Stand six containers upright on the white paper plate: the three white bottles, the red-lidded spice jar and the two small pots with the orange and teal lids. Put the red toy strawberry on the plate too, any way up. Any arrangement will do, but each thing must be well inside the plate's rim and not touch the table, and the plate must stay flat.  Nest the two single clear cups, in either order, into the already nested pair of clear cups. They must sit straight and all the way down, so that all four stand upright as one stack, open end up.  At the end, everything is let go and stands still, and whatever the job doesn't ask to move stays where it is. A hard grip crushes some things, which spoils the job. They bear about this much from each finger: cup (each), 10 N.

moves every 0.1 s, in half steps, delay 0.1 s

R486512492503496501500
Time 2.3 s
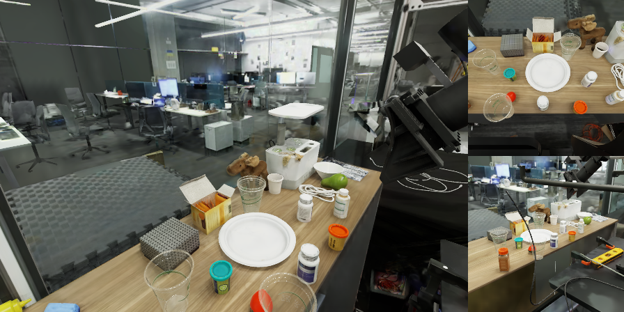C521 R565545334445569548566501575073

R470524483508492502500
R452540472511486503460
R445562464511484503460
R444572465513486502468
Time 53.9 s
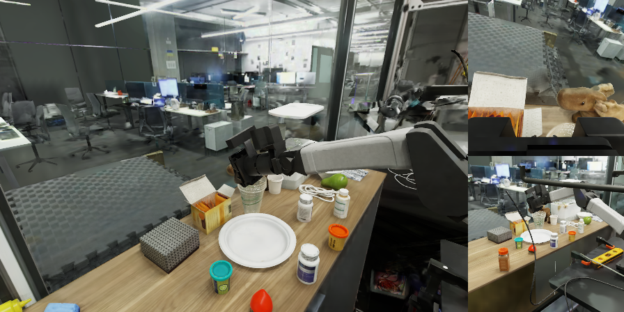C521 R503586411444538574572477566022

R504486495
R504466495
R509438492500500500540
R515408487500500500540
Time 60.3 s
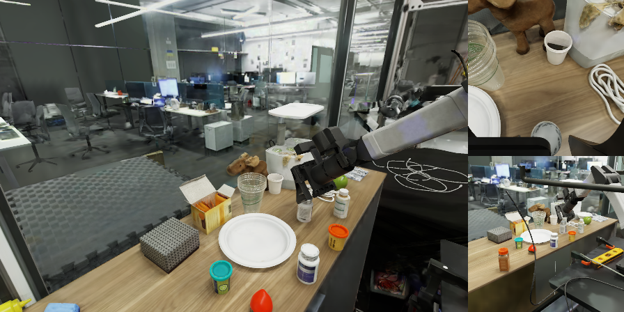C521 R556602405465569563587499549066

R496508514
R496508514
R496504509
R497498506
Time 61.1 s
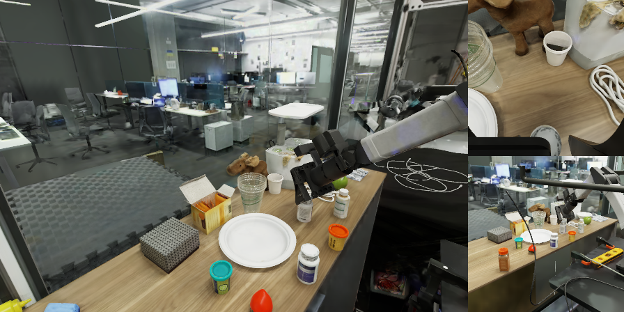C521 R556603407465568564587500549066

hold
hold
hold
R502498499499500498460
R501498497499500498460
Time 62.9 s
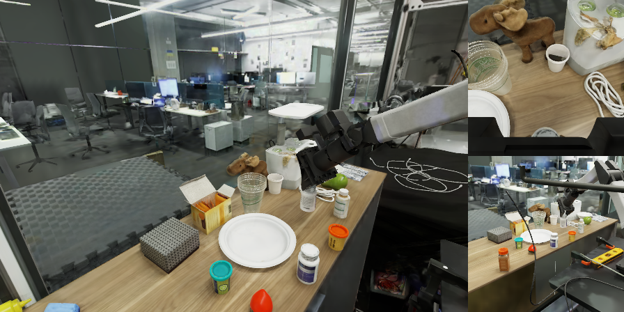C521 R555589404464568563587500550036

R412456446500482500490
R417474450500484500490
R419484458500486500490
R420498464499486498490
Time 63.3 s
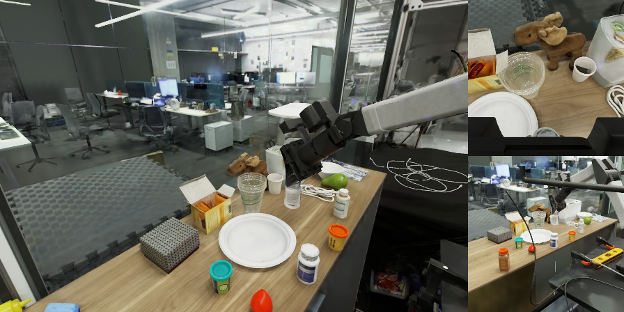C521 R541582397456567560581500559036

R419514465498486497490
R420532460494486494490
R422542454493486492490
R422542454493486492490
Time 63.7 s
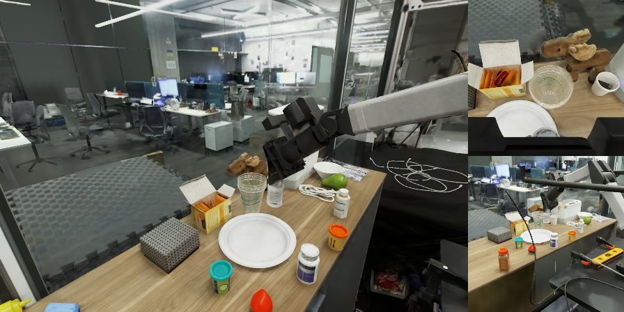C521 R527580393450565558576500565036

R424536458494486494490
R448526469495490496490
R455522473497492495490
R460522474497492495490
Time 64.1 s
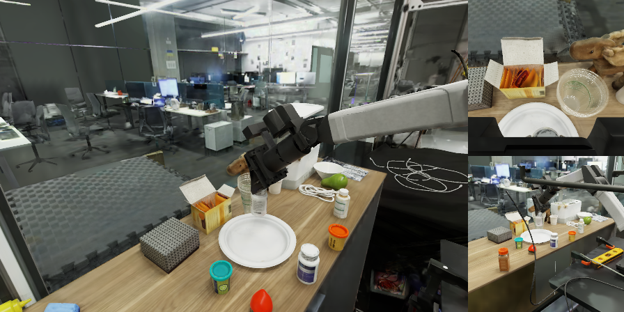C521 R516583389446566553571500571036

R458522478497492495490
R462526473497492495490
R467528470496492493490
R474528473496494493490
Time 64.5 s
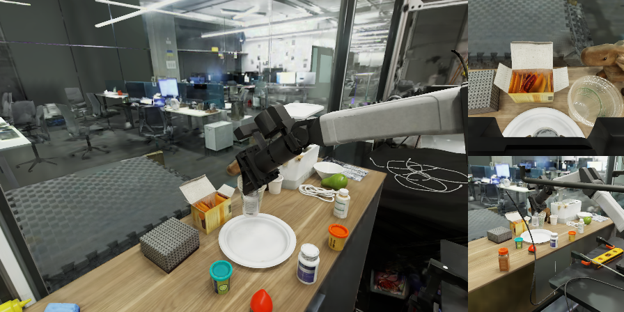C521 R510583387444565552568500573036

R477526479496494493490
R479524479496494493490
R479522479497494495490
R480524477497494495490
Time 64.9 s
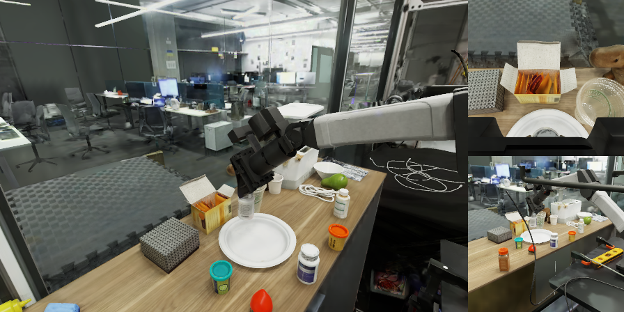C521 R507584386444566550567500574036

R480524477497494495490
R484524479496496493490
R487522482497496495490
R493522483497496495490
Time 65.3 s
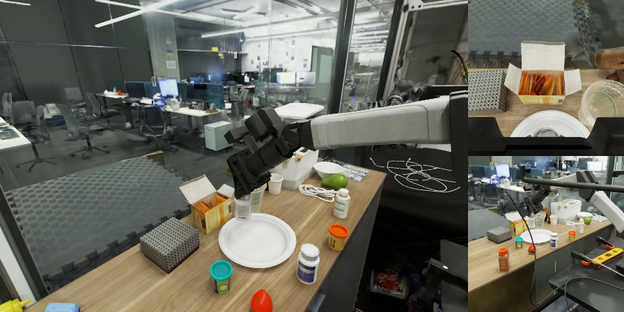C521 R505585385443566550566500575036

R496522484497496495490
R496522484497498495490
R496522484497498495490
R497522486497498495490
R498520488497498495490
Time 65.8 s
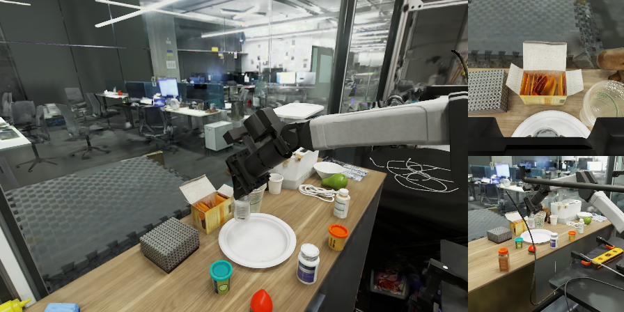C521 R504585384443566549566500575036

R501518493
R504510500
R505500504
R503494505
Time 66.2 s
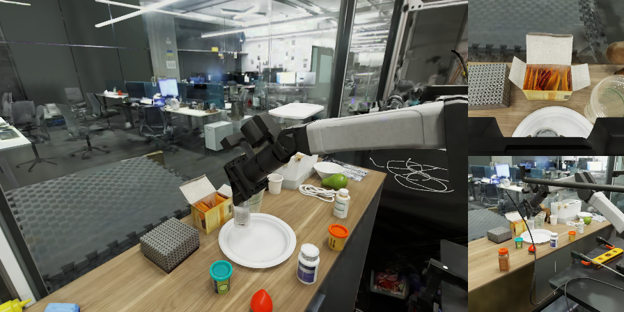C521 R504588382444568547565500576036

R501492506
R501492506
R500492504
R500492504
R500492504
R499494503
R499494503
R498492501
R496504505
R494514506
R490534510
R486548512
R485550515
R485546513
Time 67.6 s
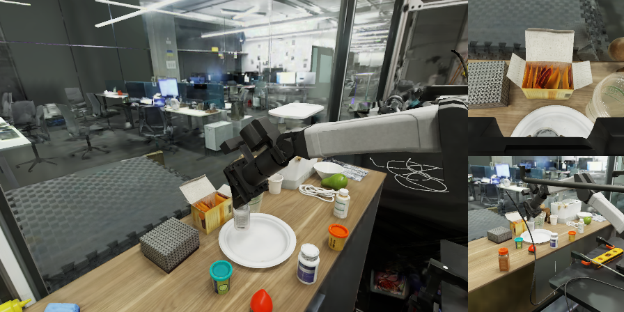C521 R503592383445569547565500576036

R483532514505500504490
R480516518507500508490
R480508518508500509490
R480506518508500509490
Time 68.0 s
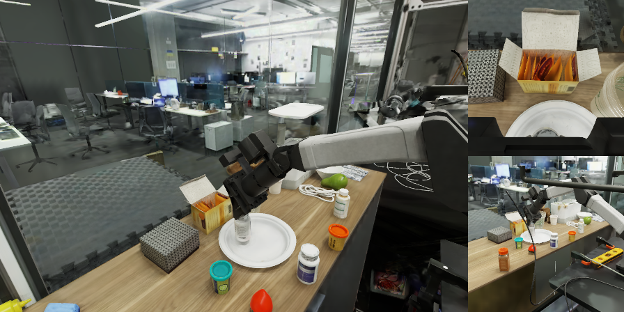C521 R503599383446571545565500576036

R481508515507500508490
R485516513506500506490
R486522512505500504490
R488520511505500504490
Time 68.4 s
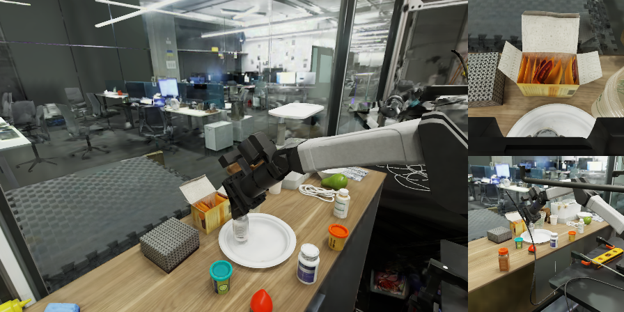C521 R502600384445570546565500576036

R488512511505500504490
R488506511506500506490
R488500511506500506490
R488500511506500506490
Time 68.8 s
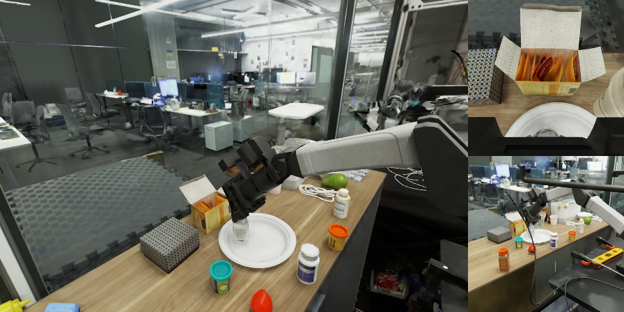C521 R502602384445570546565500576036

R489502509505500504490
R491502508505500504490
R493502508
R495504507
